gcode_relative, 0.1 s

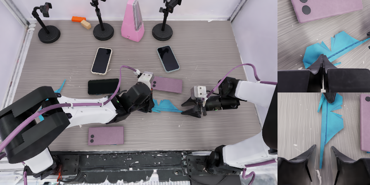R 219 -215 36, 4 89 -46, 100 -5 -2, 31. L 247 -81 22, 47 -58 -67, -38 -82 44, 0. Camera 15 -13 709, 38 -1 -92, 0 -100 1

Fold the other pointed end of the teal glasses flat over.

T1 G91 G1 X-3.0 Y1.1 Z-4.6 A0.3 B1.7 C0.0 S32.4
